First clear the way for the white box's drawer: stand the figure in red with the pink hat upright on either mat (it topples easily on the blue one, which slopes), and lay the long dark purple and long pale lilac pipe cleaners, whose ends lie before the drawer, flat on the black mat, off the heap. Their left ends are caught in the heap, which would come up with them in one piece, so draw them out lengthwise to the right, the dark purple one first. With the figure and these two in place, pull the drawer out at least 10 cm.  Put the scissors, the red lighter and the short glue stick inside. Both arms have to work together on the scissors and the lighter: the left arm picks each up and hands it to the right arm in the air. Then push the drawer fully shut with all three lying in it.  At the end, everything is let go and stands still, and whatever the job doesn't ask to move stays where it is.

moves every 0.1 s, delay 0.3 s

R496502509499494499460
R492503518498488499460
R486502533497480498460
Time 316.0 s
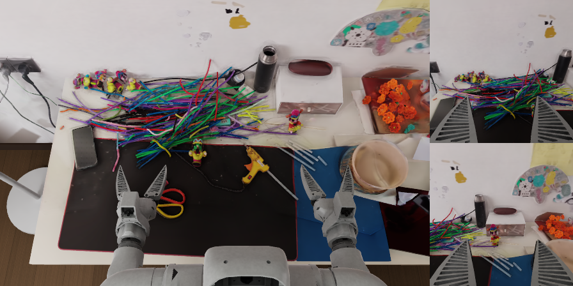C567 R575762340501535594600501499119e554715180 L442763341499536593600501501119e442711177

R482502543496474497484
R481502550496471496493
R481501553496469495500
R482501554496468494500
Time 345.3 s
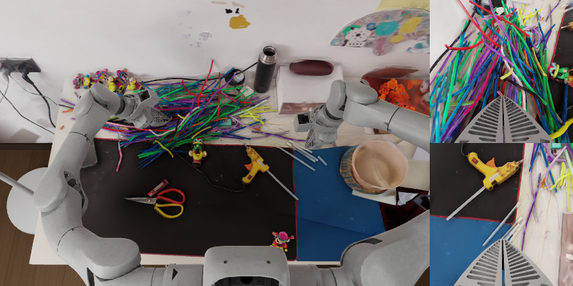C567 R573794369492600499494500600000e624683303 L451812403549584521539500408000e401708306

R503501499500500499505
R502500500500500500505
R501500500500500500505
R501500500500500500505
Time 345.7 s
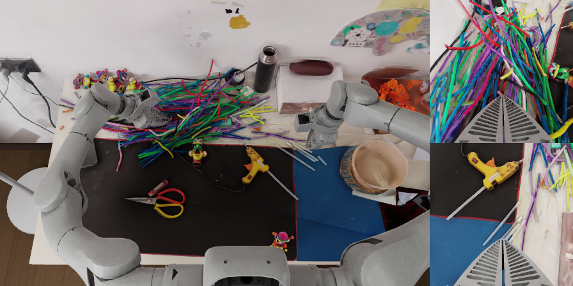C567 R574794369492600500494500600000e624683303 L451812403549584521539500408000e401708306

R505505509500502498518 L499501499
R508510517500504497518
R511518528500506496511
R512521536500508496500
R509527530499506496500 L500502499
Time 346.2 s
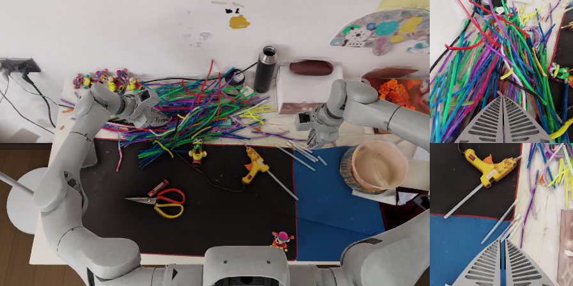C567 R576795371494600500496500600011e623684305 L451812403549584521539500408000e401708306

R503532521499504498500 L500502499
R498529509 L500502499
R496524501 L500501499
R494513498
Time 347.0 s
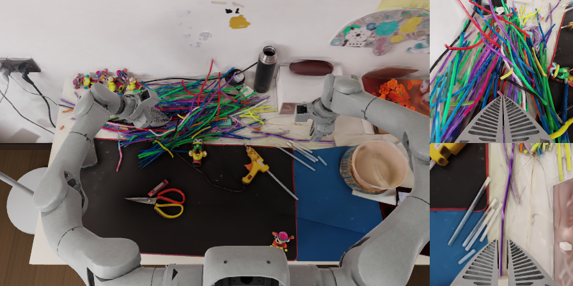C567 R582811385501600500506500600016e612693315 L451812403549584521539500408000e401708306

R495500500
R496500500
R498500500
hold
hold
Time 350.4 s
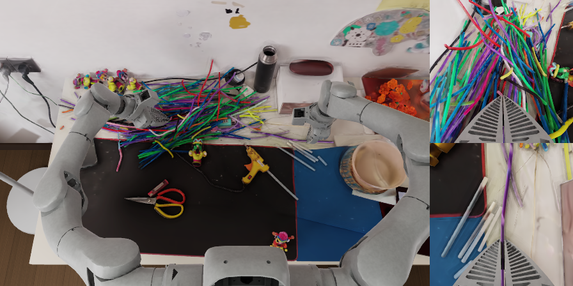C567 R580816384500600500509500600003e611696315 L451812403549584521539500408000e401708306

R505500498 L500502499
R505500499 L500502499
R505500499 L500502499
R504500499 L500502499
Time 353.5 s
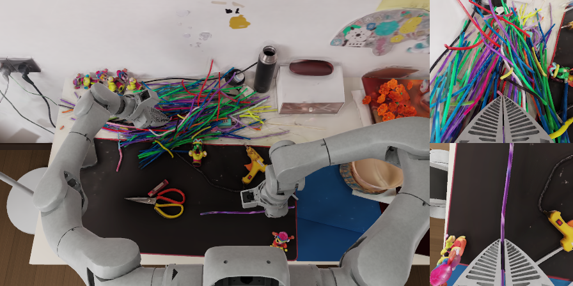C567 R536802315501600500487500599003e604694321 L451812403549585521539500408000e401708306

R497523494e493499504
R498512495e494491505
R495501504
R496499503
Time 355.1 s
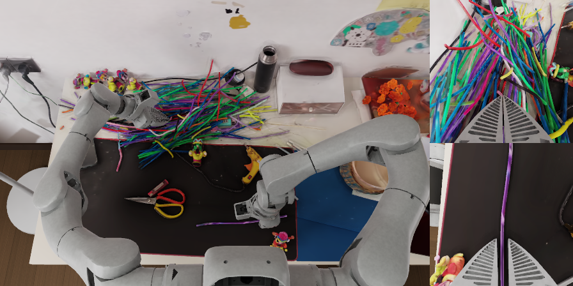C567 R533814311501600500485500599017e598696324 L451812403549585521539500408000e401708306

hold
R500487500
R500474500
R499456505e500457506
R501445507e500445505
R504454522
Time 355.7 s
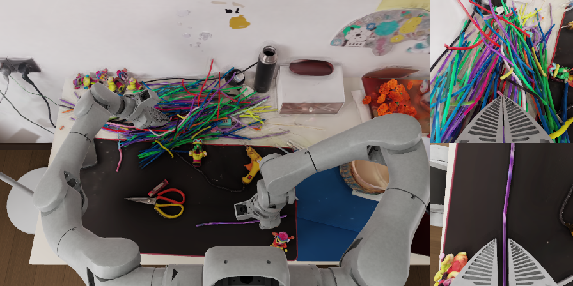C567 R533812310501600499486501599018e599693324 L451812403549585521539500408000e401708306

R506467535
R512484544e514478491
R513493549501500500500e512477491
R514496556
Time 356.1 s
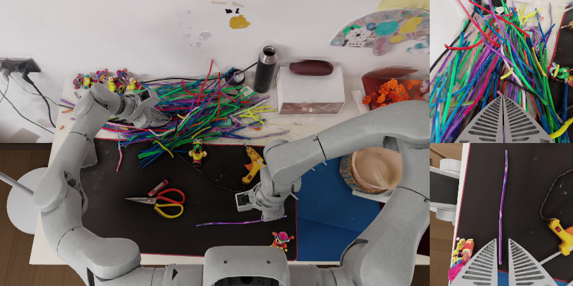C567 R534795314501600499485501599018e600679324 L451812403549585521539500408000e401708306

R514496562
R516496566500500500500
R516496569
R516496570
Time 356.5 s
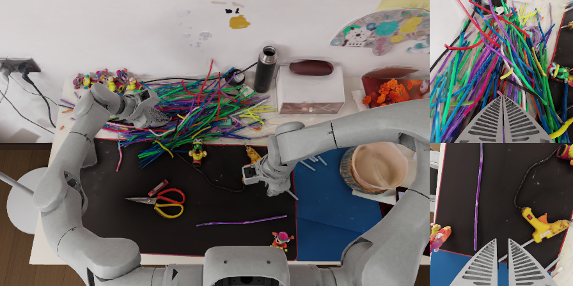C567 R539792334501600500484500599018e605671321 L451812403549585521539500408000e401708306

R516497569501499500500e494507505
R517498569e492514507
R515501565
R512508557
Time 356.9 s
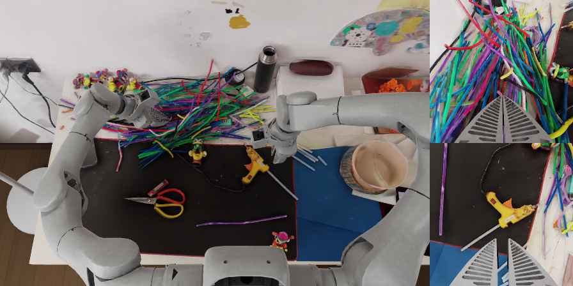C567 R546791361501600500483500599018e604668321 L451812403549585521539500408000e401708306

R509515550500499501500
R504532528
R501545512
R498542501
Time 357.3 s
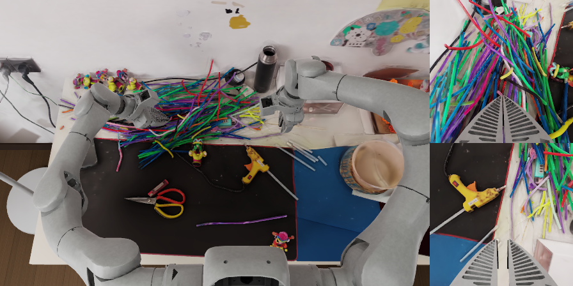C567 R553792387501600500483500599018e599675325 L451812403549585521539500408000e401708306

R497533499e494527501
R497517499e498517500
R499508497
R501502499
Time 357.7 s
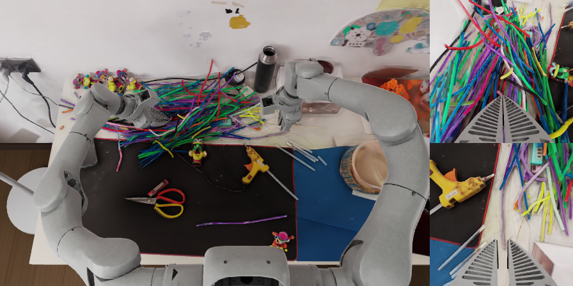C567 R554805392500600500483500598018e595685327 L451812403549585521539500408000e401708306

hold
L500500499
R501509501
R501517501
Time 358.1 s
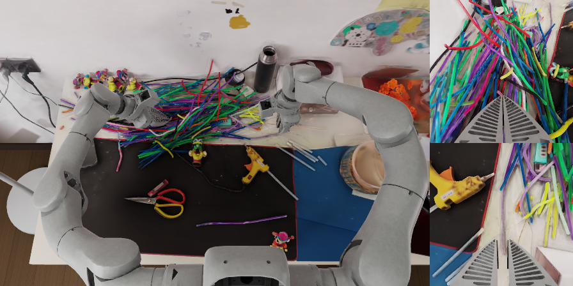C567 R553808392500600500482500598018e594689327 L451812403549585521539500408000e401708306

R499522500 L500501499
R497522500 L500502499
R497517500 L500502500
R497512500 L500502500
R497506501
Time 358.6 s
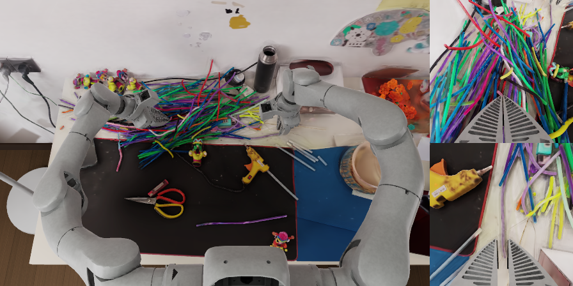C567 R554815392500600500483500599018e593692327 L451812403549585521539500408000e401708306

R496502501 L500501499
R496500501 L500500499
R497500501
R497500501 L500501500
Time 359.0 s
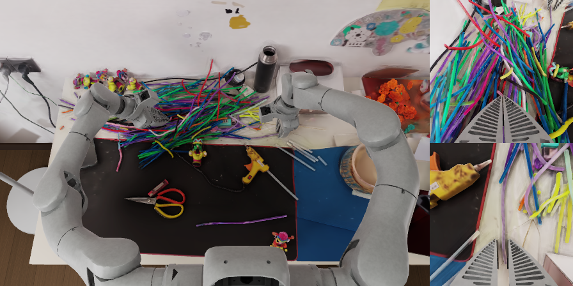C567 R554818392500600500483501599018e592695327 L451812403549584521539500408000e401708306

R497500501
R498500500 L501502500
L501502500
hold
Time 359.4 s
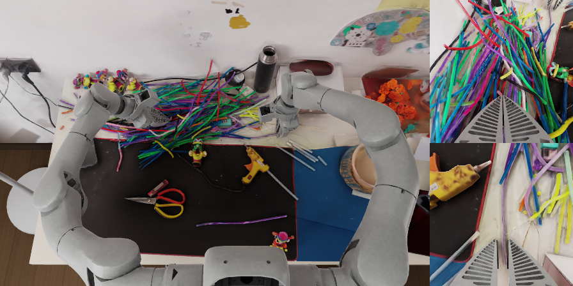C567 R554818392500600500483500598018e592695327 L450812403549585521539500408000e401708306

hold
R500500500500499500487 L501501500
R500500500500499500487
hold
hold
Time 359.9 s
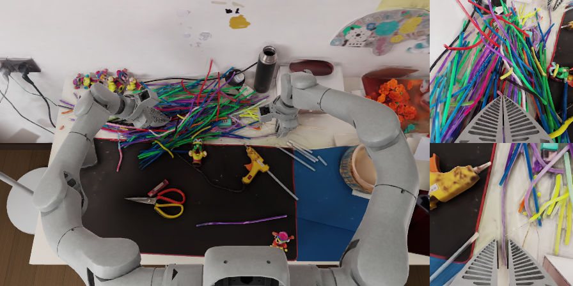C567 R553818392500600500482500598014e592695327 L450812403549585521539500408000e401708306

L501500500
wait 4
L500501500
R500499500
R500498500
R500497500
R501497500
R503498499
R505499498
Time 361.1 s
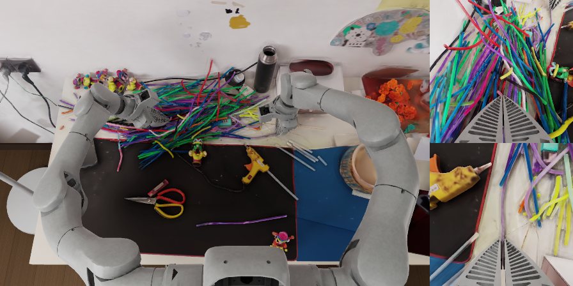C567 R553818392500600500481500598003e592695327 L451812403549585521539500408000e401708306

R507499498
R505500499 L500502500
R505500499
R506500499
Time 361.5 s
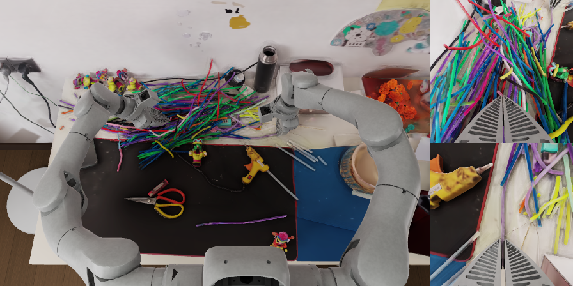C567 R554817392500600500481500598003e593694327 L451812403549585521539500408000e401708306

R508500499
R500500500 L500501500
R500500500
hold
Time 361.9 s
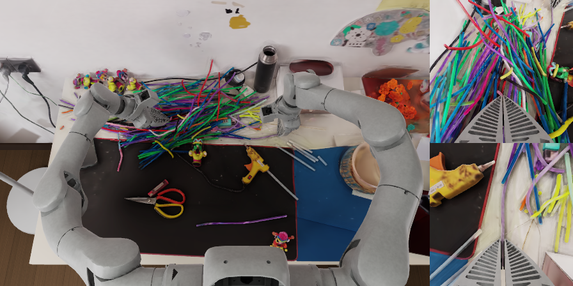C567 R555817391499600500481500598003e594694326 L451812403549585521539500408000e401708306

hold
hold
R503500500
R505500500 L500502500
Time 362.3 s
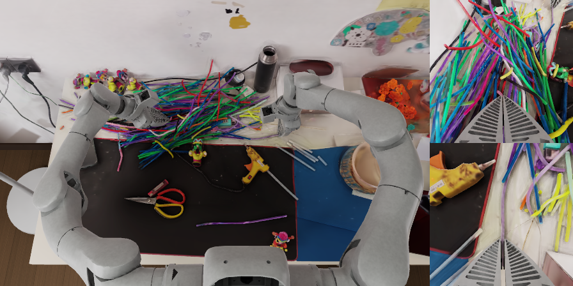C567 R555817391500600500481500598003e594694326 L451812403549585521539500408000e401708306

R507500500
R506500500
R506500500 L500501500
R507501500
R509501499
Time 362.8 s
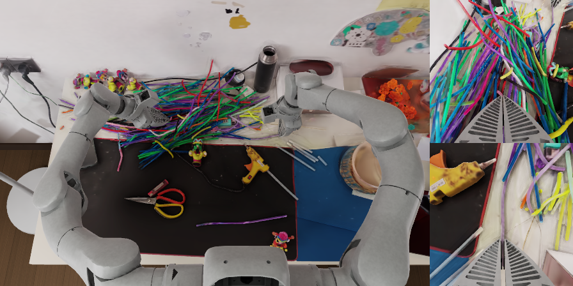C567 R556817391499600500481500598003e595694326 L451812403549585521539500408000e401708306

R508501499
R508500499
R508500499
R509501499
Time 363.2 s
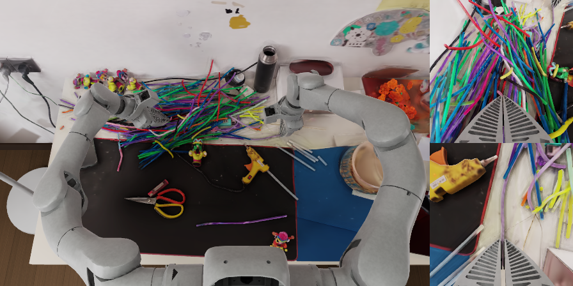C567 R557817391499600500481500598003e596693326 L451812403549584521539500408000e401708306

R508501500
R506500500
R506500500
R507500499
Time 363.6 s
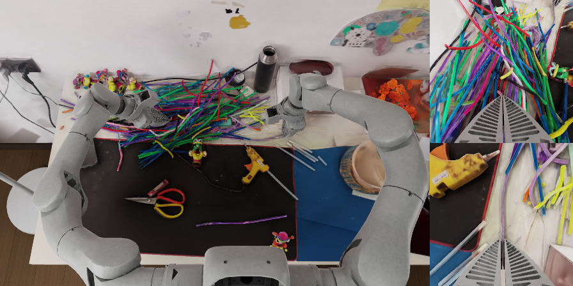C567 R559817390500600500482500598003e597693325 L451812403549584521539500408000e401708306

R504500500
R504499500
R505499500
R506500500
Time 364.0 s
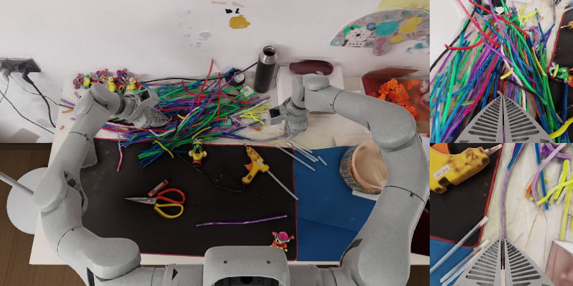C567 R561817390500600500482500598003e598693324 L451812403549584521539500408000e401708306

R504500501
R502500501
hold
hold
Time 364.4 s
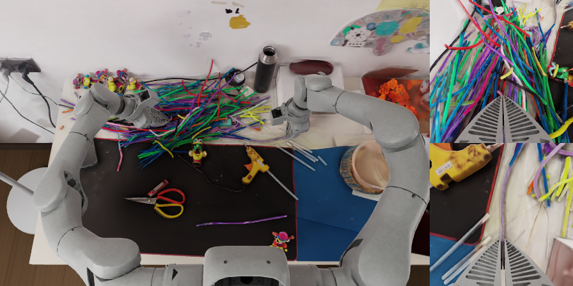C567 R563817389500600499482500598003e599692324 L451812403549584521539500408000e401708306

R501500502
R501500502 L500500500
hold
hold
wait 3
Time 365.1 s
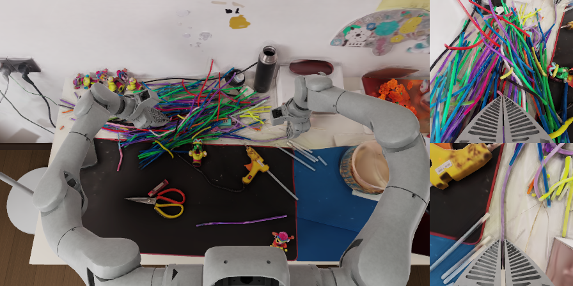C567 R563817389500600500482500598003e600692324 L451812402549585521539500408000e401708306

hold
R511499498
R522499496
R529496495
R530494495
R522480497
R512468498
R501462494e516482490
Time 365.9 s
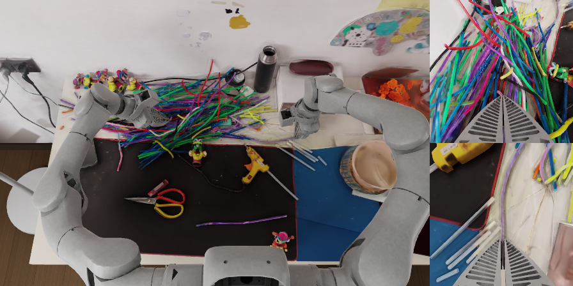C567 R572817388500600500481500598003e604690321 L451812402549585521539500408000e401708306

R498463487e517482488
R487475471500500501500
R481486459
R478494449499500500500
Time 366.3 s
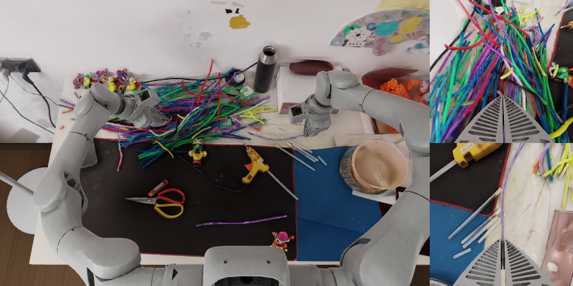C567 R576806385500600500481501598003e611684317 L451812402549585521539500408000e401708306

R475495447
R475497446498500500500
R476497445e510506490
R477498445499499500500e508510491
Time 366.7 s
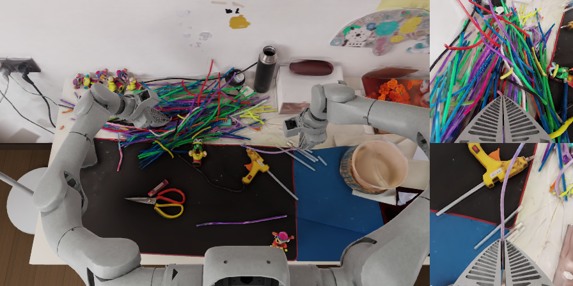C567 R569801369500600500480500598003e617679312 L451812402549585521539500408000e401708306

R476499445
R475500443498499500500
R475499444
R479508451
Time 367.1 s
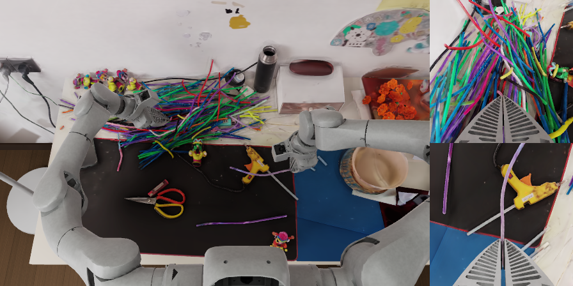C567 R559800349500600499479501598003e620680309 L451812402549585521539500408000e401708306

R483517457
R491529472
R497537483497499500500
R500532493
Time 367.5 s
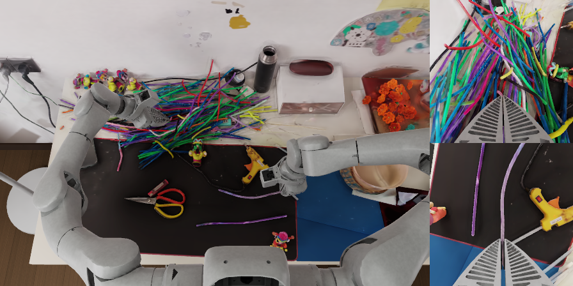C567 R550801331500600499479501598003e618685310 L451812402549585521539500408000e401708306

R499523495
R499512497
R499505497
R499502498
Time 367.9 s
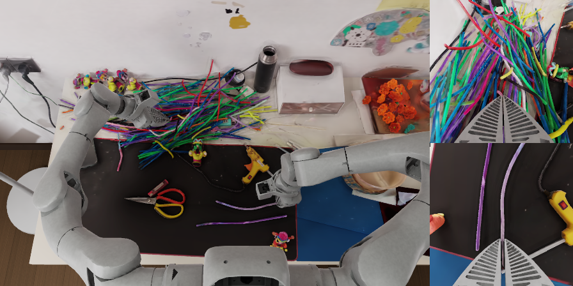C567 R549813326500600497478503598003e616693311 L451812402549585521539500408000e401708306

R499501498
R499501498
R499501498
hold
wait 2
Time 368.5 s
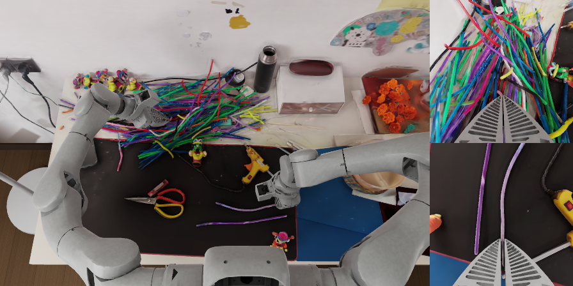C567 R549815325500600496478504598003e616695311 L451812402549585521539500408000e401708306

hold
R500499500500500500527
R500499500500500500527
R500499500500500500517
hold
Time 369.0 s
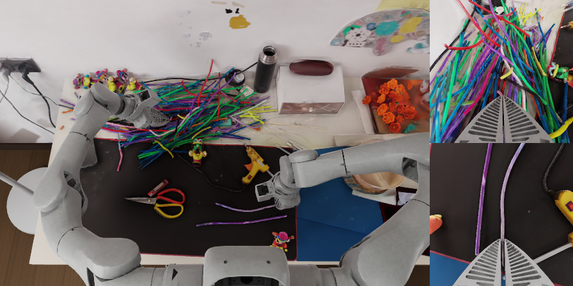C567 R549815325500600496478504597008e616695311 L451812402549585521539500408000e401708306

hold
hold
hold
R500487501 L500488500
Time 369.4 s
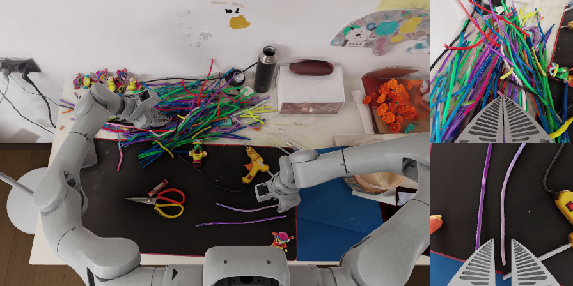C567 R548815325500600496478504597029e616695311 L451812402549585521539500408000e401707306

R500474501 L500476500
R501457503501501500500 L499460499
R503445504501502500500 L499450498501501500500
R511453518501510501500 L493461481501504501500
R518466530502517502500e516478484 L489474466501507501500
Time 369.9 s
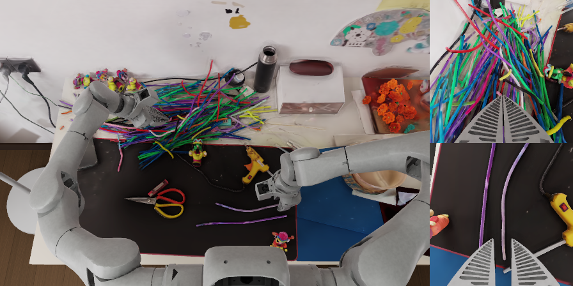C567 R548808324500600496478504597029e617691311 L450807401549585520539499408000e398705304

R528484543503526503500e518492478 L483491448500510502500
R533495552504531504500 L481498439499512503500e476476462
R536500554503534505500 L479502434499512503500e479473461
R538504550502534504500 L478499436500512503500
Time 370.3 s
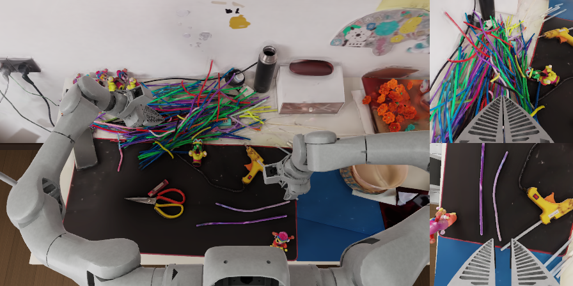C567 R553792331498600497494503600029e621683307 L448794392549586517532501405000e391698296

R539505549502534504500 L479501440500511503500
R539506548502534504500 L482501445500510503500
R537507548503534504500 L485500457500508503500
R534508548503534504500 L490512451497507502500
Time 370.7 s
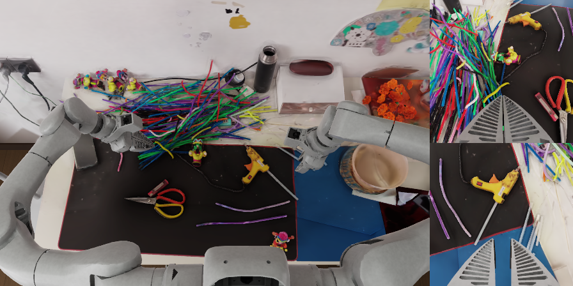C567 R566791353491600505539499592029e626686300 L441794366548588508515500401000e384689282

R527511546506533505500 L492519450495506501500
R519513547509531505500e501509496 L493518451495506501500
R513516545511531505500e502512492 L493517455495505501500e497511477
R510517545513531505500 L494517458495505501500e496518477
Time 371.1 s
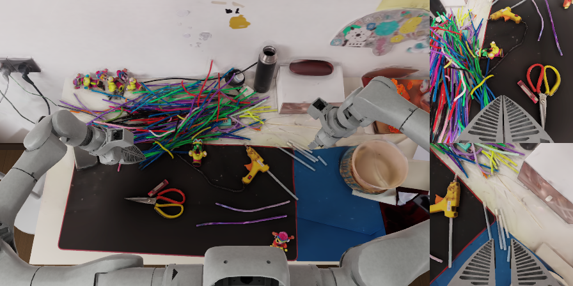C567 R578792373490598515577498564029e626691299 L435790355545589507505505400000e382684270

R505517540513528505500 L498513465496504500500
R503517535512526505500 L499506474498504500500
R500513525509519504500 L498508473499504500500
R499511517506513502500 L497510471500505500500
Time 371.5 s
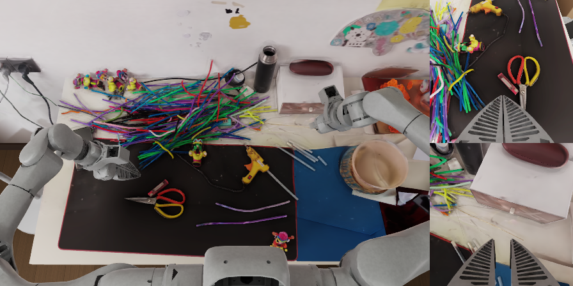C567 R582796393493593535596497526029e627695297 L432793342543590501498501400000e381688262

R498507508502507501500 L501524474499504499500
R498504501 L505534480499503499500e500501499
L504530493e501497507
L504524498
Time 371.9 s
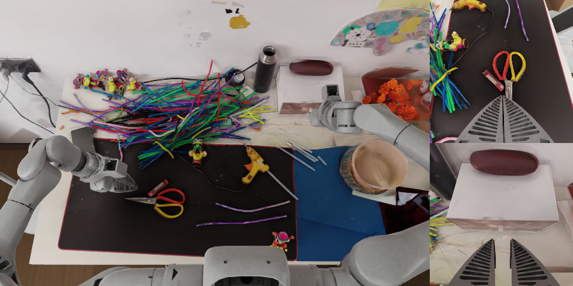C567 R583800402499588547600499502029e626700296 L430797332542591497492500400000e380693255

L504511503
L502499507
L502496506
L502497505
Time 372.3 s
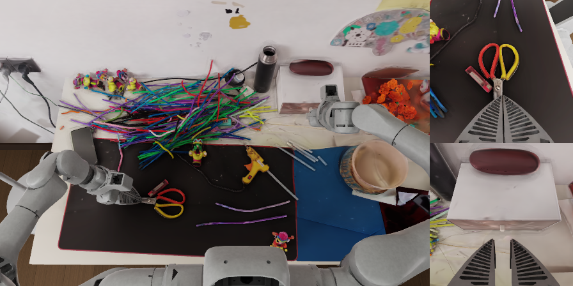C567 R583801402500588547600500501029e626701296 L431809326542591494490498400000e380693256

L502497505
L502497504
L501498503
L501499502
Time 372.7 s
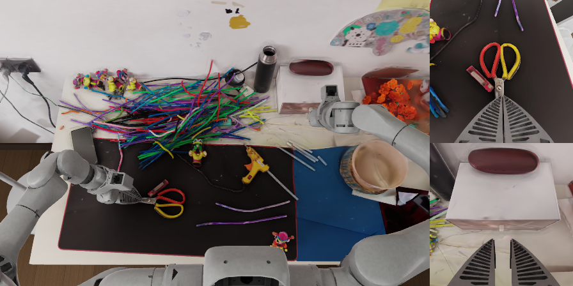C567 R583801402500588547600500501029e626701296 L431809327542591495490499400000e381693257

hold
hold
hold
R500507509
